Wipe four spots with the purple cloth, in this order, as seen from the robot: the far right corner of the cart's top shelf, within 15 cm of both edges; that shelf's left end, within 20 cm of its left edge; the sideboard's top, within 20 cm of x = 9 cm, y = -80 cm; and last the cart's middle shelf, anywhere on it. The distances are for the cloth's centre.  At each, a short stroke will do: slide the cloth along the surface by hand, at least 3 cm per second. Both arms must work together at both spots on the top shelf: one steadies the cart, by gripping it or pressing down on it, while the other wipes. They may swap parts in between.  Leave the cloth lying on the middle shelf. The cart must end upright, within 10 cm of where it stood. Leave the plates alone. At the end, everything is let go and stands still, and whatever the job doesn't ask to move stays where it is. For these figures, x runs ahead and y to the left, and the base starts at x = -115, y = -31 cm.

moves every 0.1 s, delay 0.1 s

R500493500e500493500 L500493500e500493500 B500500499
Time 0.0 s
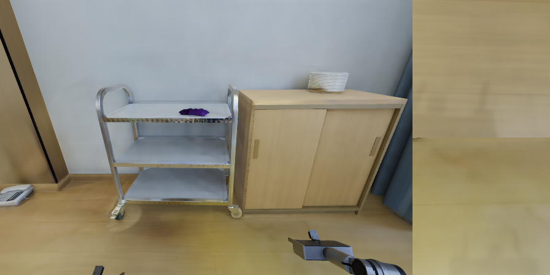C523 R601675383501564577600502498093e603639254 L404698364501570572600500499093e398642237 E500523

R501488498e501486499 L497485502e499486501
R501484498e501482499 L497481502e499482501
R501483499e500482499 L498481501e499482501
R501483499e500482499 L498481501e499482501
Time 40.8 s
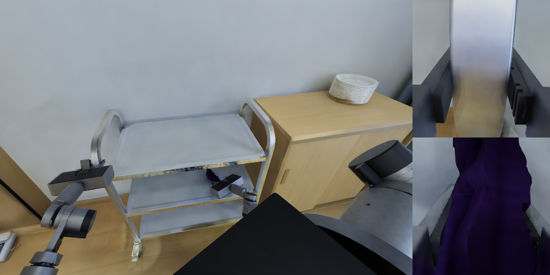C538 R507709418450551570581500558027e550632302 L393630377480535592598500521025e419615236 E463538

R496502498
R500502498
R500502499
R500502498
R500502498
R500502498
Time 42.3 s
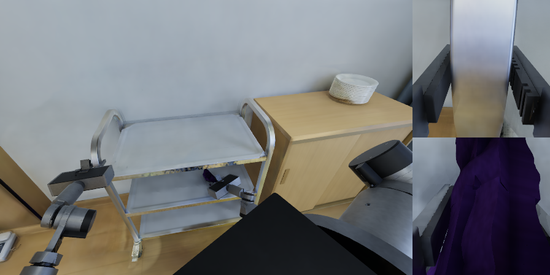C538 R504710416448551569580500560039e549632303 L393630377480535592598500521037e419615236 E463538

R501497500500500500540 L500500500500500500530
R501495501500500500527 L500500500500500500517
R501494501500500500514
R502485499 L501498495
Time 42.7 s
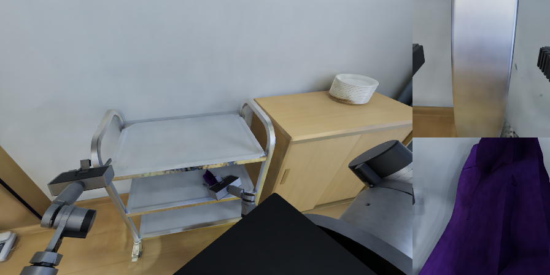C538 R505709416449552568580500560085e549632301 L393630377480535592598500521073e419616236 E463538

R504477496 L502496490
R511472486500500499500 L504494481
R517469477499500498500 L506493474
R528478463 L508491467
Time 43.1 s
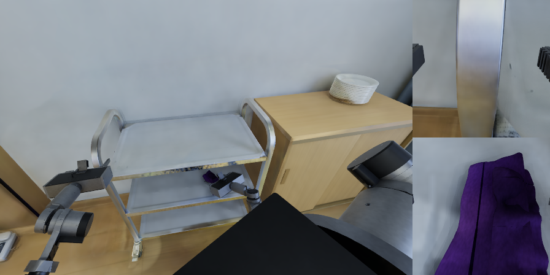C538 R508699412449552568580500560085e549633292 L394626372480534592598499521073e420619232 E463538

R536488453499500498500 L508489462e500520473
R539495448 L508491465e499517476
R538494450498500499500 L507492470
R529496462 L505494478
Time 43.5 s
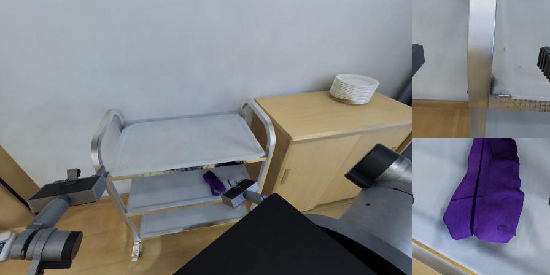C538 R522694392450555567580500560085e553633273 L397621358480534592598499521073e420626223 E463538

R520497475e516497475 L503496485
R510498488e512499487 L501499493
R504500497
R501499501
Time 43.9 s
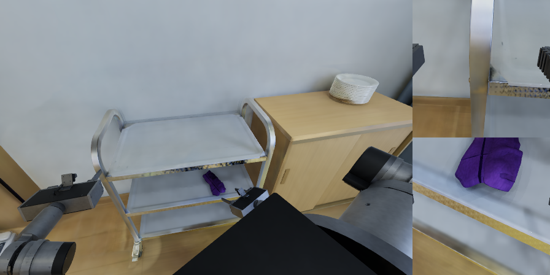C538 R528694382449556566579500561085e558632263 L398619352480534592598499521073e421628220 E463538

R501499501
R501499501
R501499501
hold
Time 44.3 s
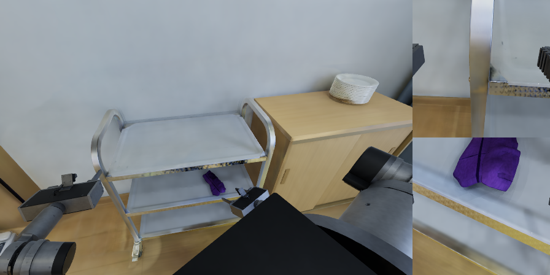C538 R529694382450556566580500561085e558632263 L398619352480534592598499521073e421628220 E463538

hold
hold
hold
hold
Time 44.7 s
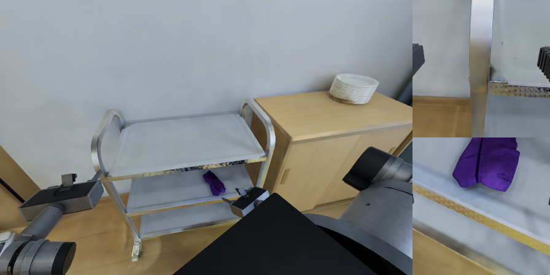C538 R529694382450556566580500560085e558632263 L398619352480534592598499521073e421628220 E463538

hold
hold
hold
hold
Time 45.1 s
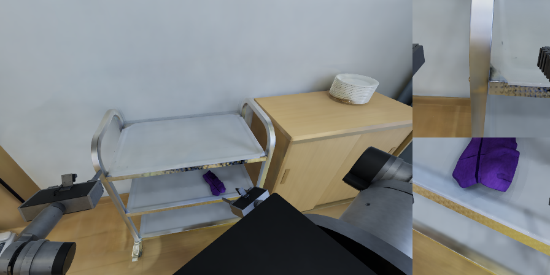C538 R529694382450556566580500560085e558632263 L398619352480534592598499521073e421628220 E463538

done
